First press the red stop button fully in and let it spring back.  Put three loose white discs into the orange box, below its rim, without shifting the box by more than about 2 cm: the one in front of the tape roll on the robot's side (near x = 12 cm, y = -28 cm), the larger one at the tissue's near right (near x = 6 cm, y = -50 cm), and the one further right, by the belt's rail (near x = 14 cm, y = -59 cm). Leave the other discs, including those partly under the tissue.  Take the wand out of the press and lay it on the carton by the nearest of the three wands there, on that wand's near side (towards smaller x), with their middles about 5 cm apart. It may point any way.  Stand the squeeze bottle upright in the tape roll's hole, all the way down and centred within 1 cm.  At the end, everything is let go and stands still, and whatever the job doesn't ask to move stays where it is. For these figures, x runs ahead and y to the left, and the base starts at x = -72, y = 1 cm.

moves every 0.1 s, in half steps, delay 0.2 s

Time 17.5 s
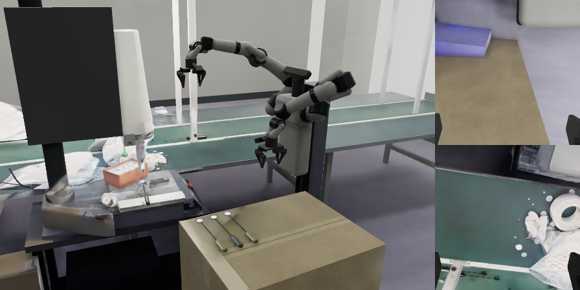C519 R469593735500600500412500453089e555560761 L562670660500600501589499546089e633571649

B519494496
B519494496
B519494495
B519494495
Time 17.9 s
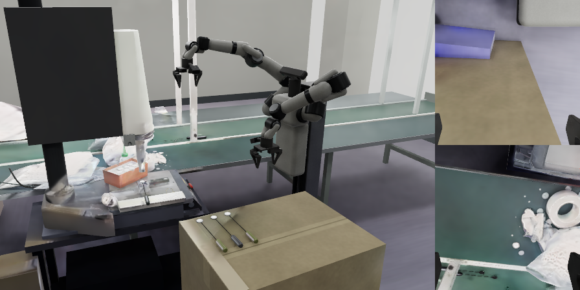C519 R464593735500600500412500453089e550560760 L557670659501600501589499545089e627571648

B519495495
B519495495
B519495495
B519495495
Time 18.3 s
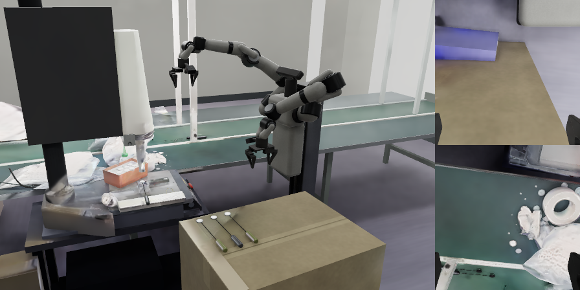C519 R459593736500600500411500454089e546560760 L551670659501600501590499544089e621571646

B519494495
B519494495
B519494495
B519495495
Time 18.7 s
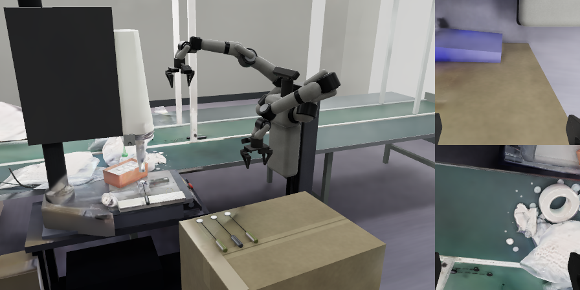C519 R454593736500600500411500455089e541560759 L546670658501600501590499543089e616571645

B519495495
B519495495
B519495495
B519494496
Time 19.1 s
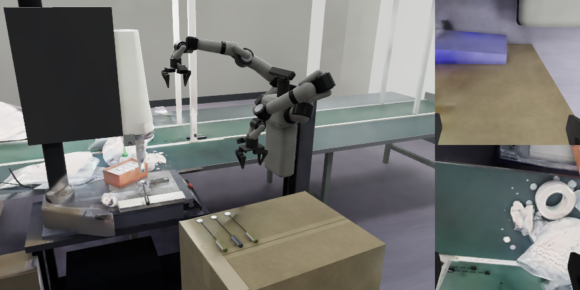C519 R450593736500600500410500456089e537560759 L540670657501600501591499542089e610571644

B518494495
B518494495
B519495495
B519495495
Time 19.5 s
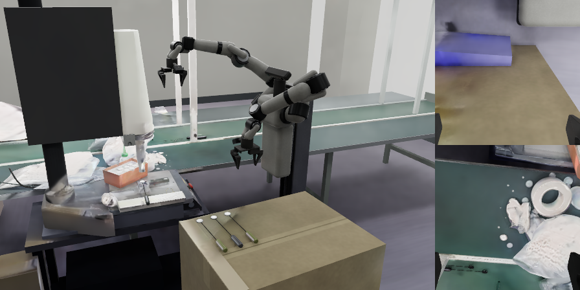C519 R445593737500600500410500457089e532560758 L535670657501600501591499541089e604571643

B519495495
B519495495
B519494495
B519494495
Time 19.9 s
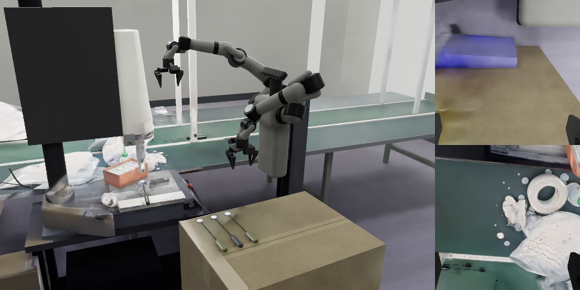C519 R440593737500600500409500458089e528560758 L529670656501600501592499540089e598571641

B519494495
B519495495
B519495495
B519495496
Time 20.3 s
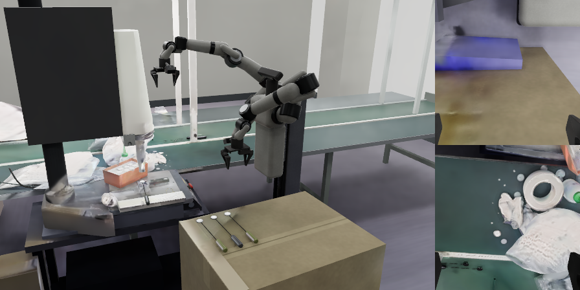C519 R435593738500600500409500459089e523560757 L523670656501600501592499539089e593571640

B519495495
B519495495
B519495495
B519494495
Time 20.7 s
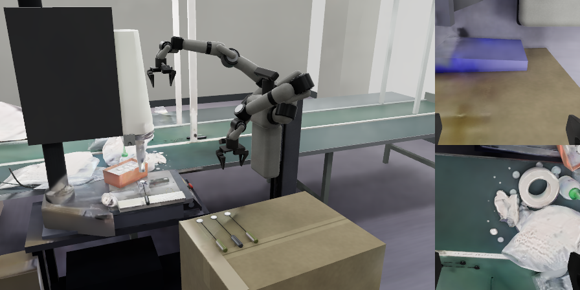C519 R431593739500600500408500460089e518560757 L518670656501600501592499538089e587571639

B519494495
B519494495
B519495496
B519495495
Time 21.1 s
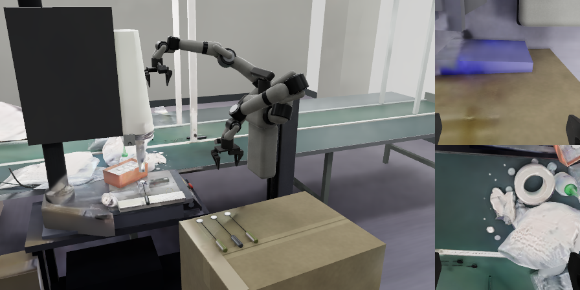C519 R426593739500600500408500461089e515560757 L513670656501600501593499538089e582571638

B519495495
B519495495
B519495495
B519495495
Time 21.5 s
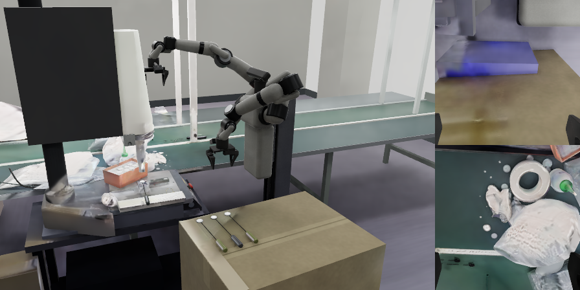C519 R421593740500600500408500462089e509560756 L507670655501600501593499536089e575571637

B519494495
B519494495
B519494495
B519495495
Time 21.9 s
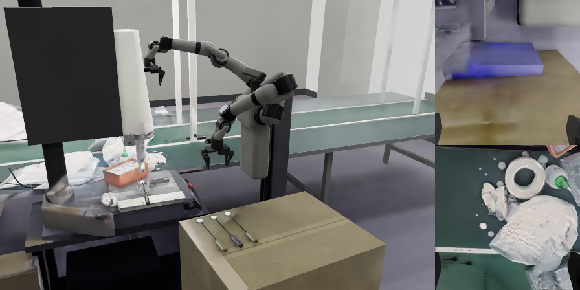C519 R417593741500600500407500463089e505560756 L502670655501600501593499536089e570571637

B519495495
B519495496
B519495496
B519495495
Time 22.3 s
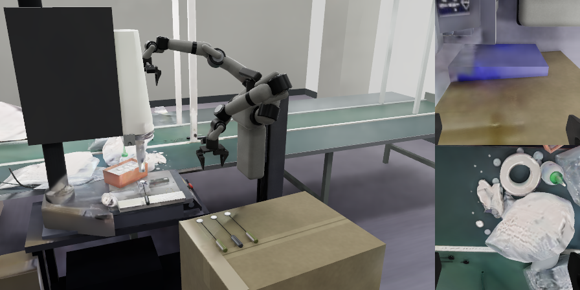C519 R412593741500600500407500464089e500560756 L495670655501600501594499534089e564571636

B514496496
B510497498
B505498499
hold
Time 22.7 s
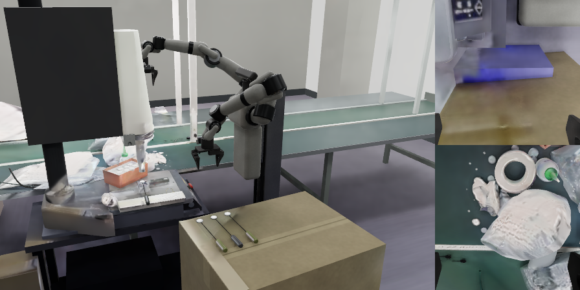C519 R408593742500600500407500464089e497560756 L491670655501600501594499534089e559571635

hold
hold
L495514519498510510488
L489528541496520522488
L495538558495526524482
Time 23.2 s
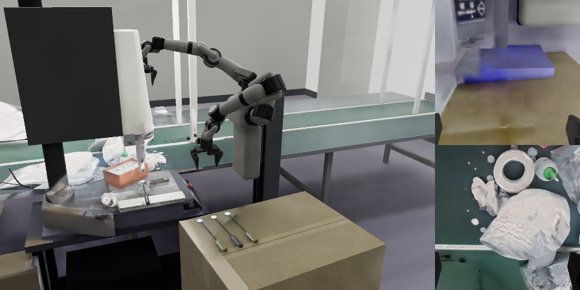C519 R407593742500600500407500465089e496560756 L489670655497600500594503533083e557571635

L491538557495526524489
L486534553494526526482
L493538553495526524488
L493538553495526524482
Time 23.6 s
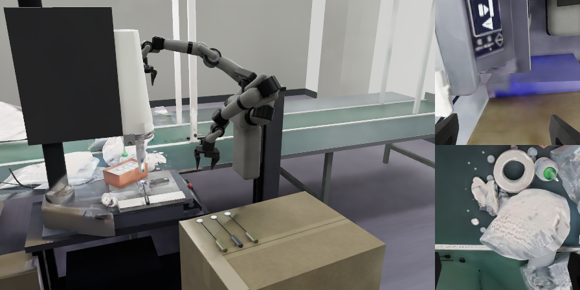C519 R407593742500600500407500465089e496560756 L486677665480598499596519519062e553573633

L492536555495526524488
L491536557495526524482
L493538557495528524488
L491540557494528526483
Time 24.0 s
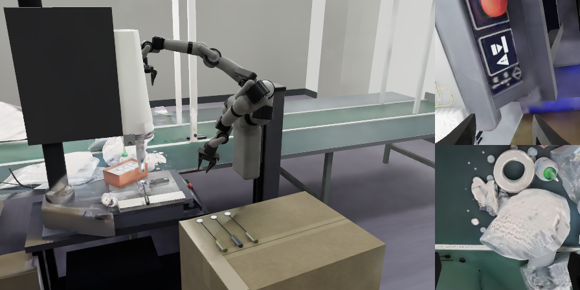C519 R407593742500600500407500465089e496560756 L483685676461592500592539501034e538580631

L490542554494526526489
L486546548495524524486e434600488
L490544543497522520492e454598487
L494532532499516515500
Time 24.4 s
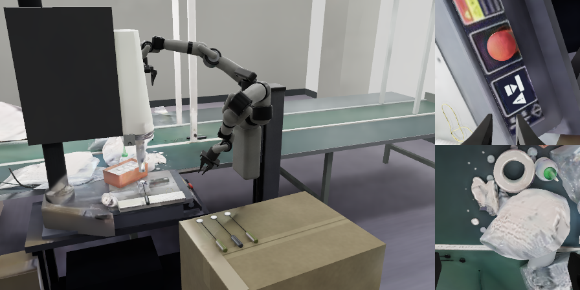C519 R407593742500600500406500465089e496560756 L481693686445584505582555483012e523593631

L489524524499514513493
L489522513498510510493e495546492
L490522509499508508500e503548486
L498522506500504504500
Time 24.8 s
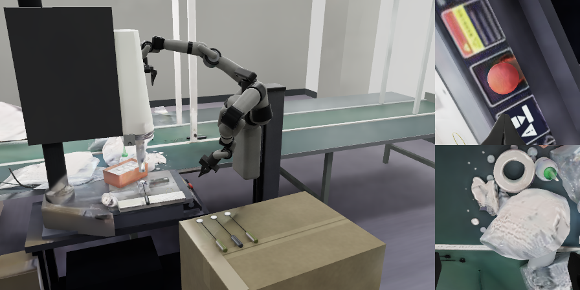C519 R407593742500600500406500465089e496560756 L478699690438578509574562475000e518605630

L495516502498504506500
L492510503498504506500
L492504510500506506500e511526489
L493504508500506506500e518530486
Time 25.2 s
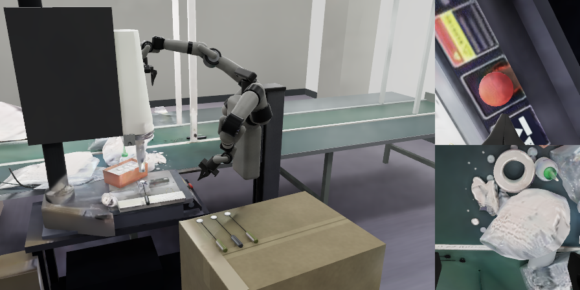C519 R407593742500600500406500465089e496560756 L478703690437577509573563474000e518612628

L501512498
L495506502500502504500
L492502503
L494498504e512514492
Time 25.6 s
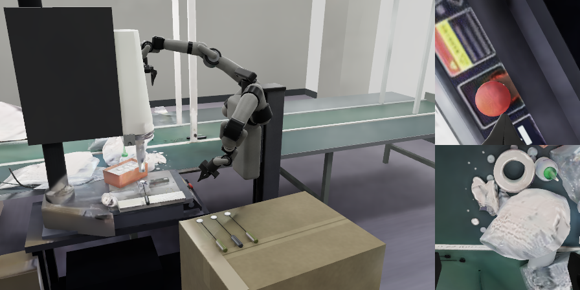C519 R407593742500600500406500465089e496560756 L478705691436576511571564471000e520616627

L495494507e511512494
hold
L501496503
L500496504
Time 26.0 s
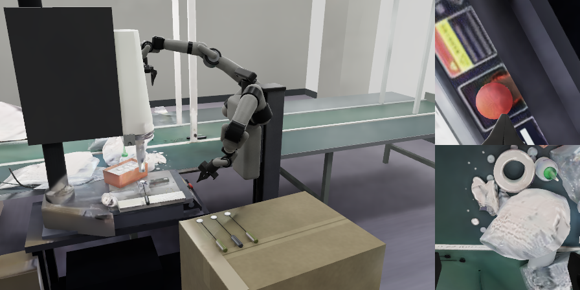C519 R407593742500600500406500465089e496560756 L477706691435575511570565471000e520618626

L500496504
L499496504
L499496502
hold
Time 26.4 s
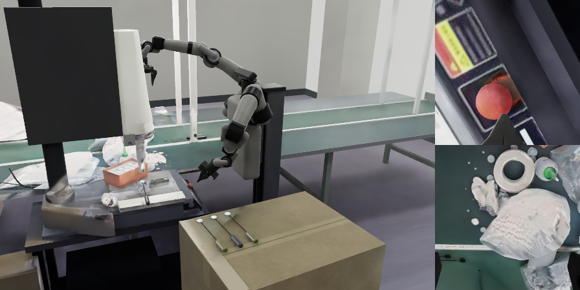C519 R407593742500600500406500465089e496560756 L477706691435575511570565471000e521618626

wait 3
L496500499
L492502499
L489504500
L491506501e514514492
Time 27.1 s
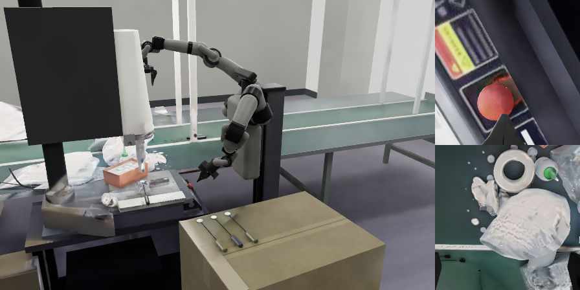C519 R407593742500600500406500465089e496560756 L477705692435575511570566471000e521619626

L492506499e516518491
L495508496
L494508498
L490504503
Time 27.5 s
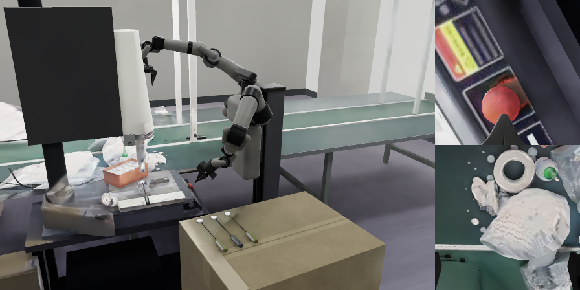C519 R407593742500600500406500465089e496560756 L475706691434575511570565471000e522621625

L493506502
L492506503e506510496
L490506503e508512497
L494508500
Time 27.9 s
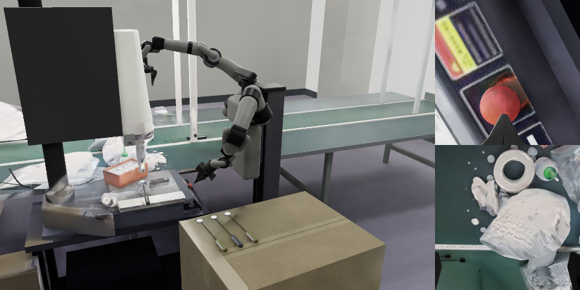C519 R407593742500600500406500465089e496560756 L473707692434574511569566471000e522622625

L497510497
L492506499
L491506501
L492506499
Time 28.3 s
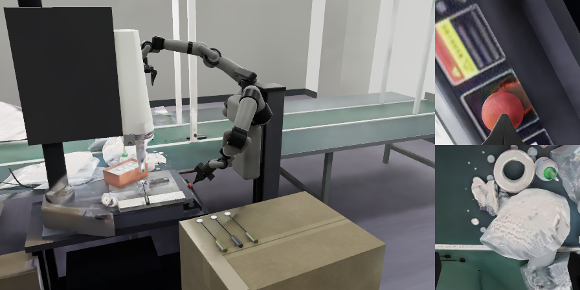C519 R407593742500600500406500465089e496560756 L472708691434575511570566471000e523623625

L494508500
L496506500
L496506500
L494508500
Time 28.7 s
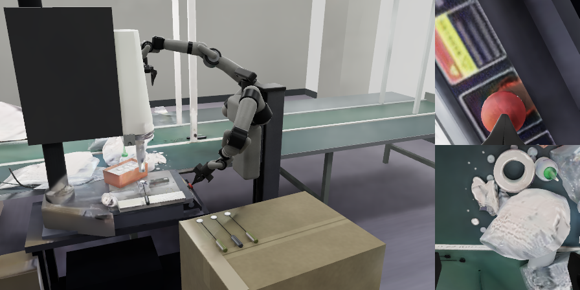C519 R407593742500600500406500465089e496560756 L470709690434574510570566471000e523624625

L494508500
L494508500
L494508500e505508498
L500500500
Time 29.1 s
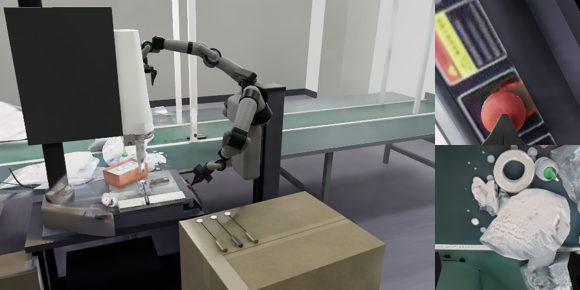C519 R407593742500600500406500465089e496560756 L469710690434574510570566471000e523624625

hold
L500498500
hold
L510492506
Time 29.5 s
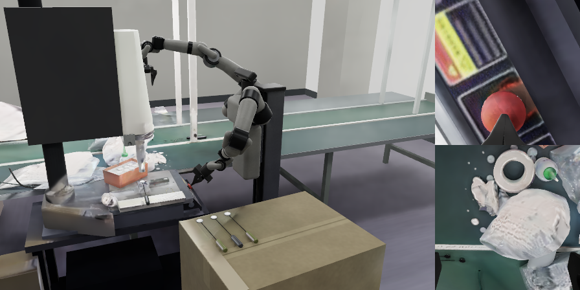C519 R407593742500600500407500464089e496559756 L469710690434574511570566471000e524624624

L522484509
L525458512
L528442506
L513424501
L504420495
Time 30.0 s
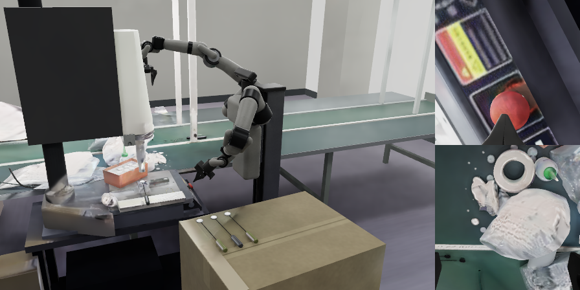C519 R407593742500600500407500465089e496559756 L473702693434574512570566472000e525620624

L499450491
L504486491
L507508492
L508508495
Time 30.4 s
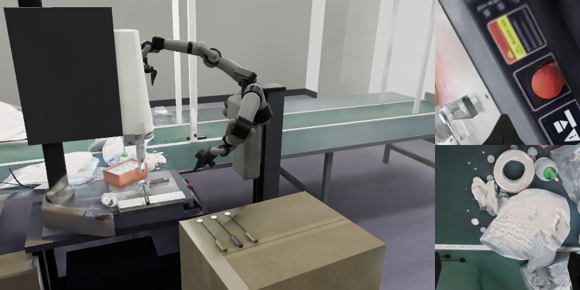C519 R407593742500600500407500465089e496559756 L473691693433573512568568471000e527612623

L508508497
L508508497
L506506496
L503504497
hold
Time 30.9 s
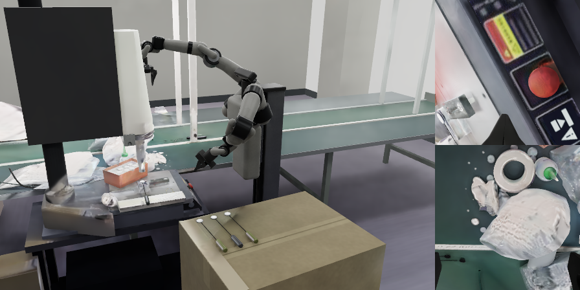C519 R407593742500600500407500465089e496559756 L473691693433573512568567471000e527612623

hold
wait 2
L483492476500494494500
L467486451503486486500
L451476438502484488500
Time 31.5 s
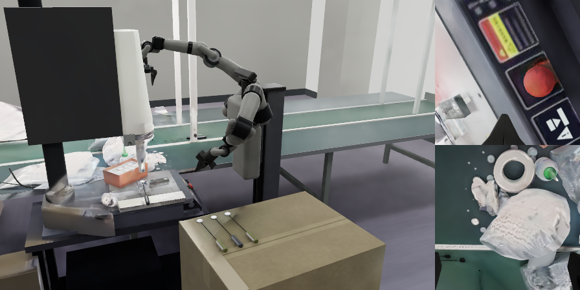C519 R407593742500600500406500465089e496559756 L475693692437577511572563472000e528610622

L455480438501484485500
L459484439502484484500
L456480440501486485500
L459482439502486484500e512462502
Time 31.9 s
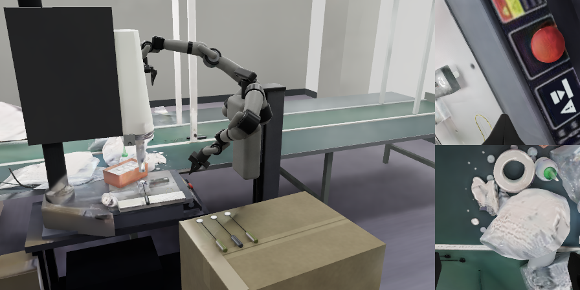C519 R407593742500600500406500465089e496559756 L466690680445583506581555482000e534604621

L459484439505484482500e507466505
L456478440503486486500
L458480441501486485500
L461484440502486484500
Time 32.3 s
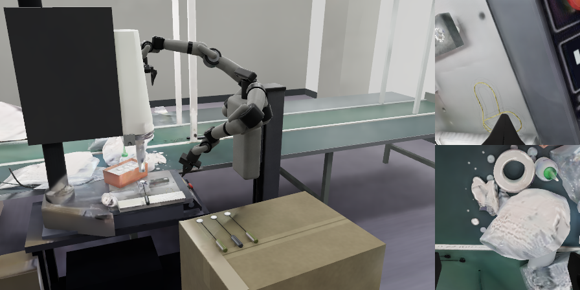C519 R407593742500600500406500465089e496559756 L458687667456590502589544492000e536598621

L458482443503486486500
L459484446504486484514
L459488446505486482506
L457486451504488484500
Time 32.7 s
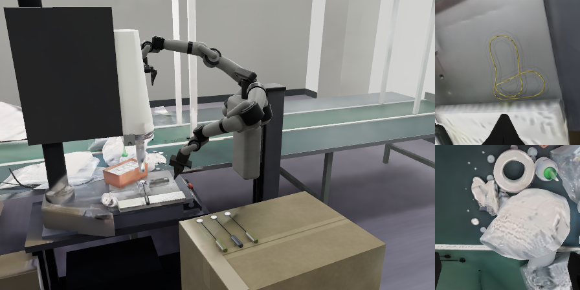C519 R407593742500600500406500465089e496559756 L450686654468595499595532503001e535597621

L456492453504488484500
L456496453504488484507
L455498455504488484508
L453508461504488484522
